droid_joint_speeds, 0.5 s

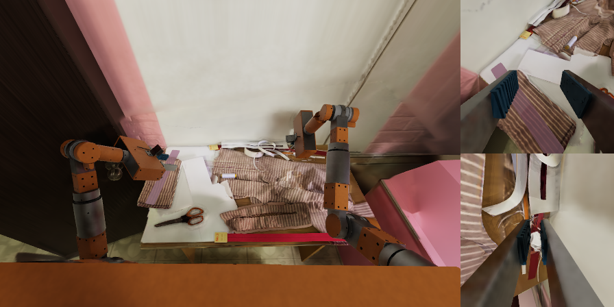R joints 138 -96 -80 -71 -9 96 -96, 630 -271 66, 38 1 -92, 92 -2 38, 12. L joints -104 -100 97 -127 -20 108 31, 487 221 128, 43 -52 -74, -77 -64 0, 52. Torso joints 131. Base. Camera 60 -1 699, 64 0 -77, 1 -100 0

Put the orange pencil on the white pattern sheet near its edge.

[-0.01, 0.00, 0.00, 0.04, -0.01, -0.04, 0.01, 0.88, 0.00, 0.00, 0.00, 0.00, 0.00, 0.00, 0.00, 0.41, 0.000, 0.000, 0.000, 0.000]
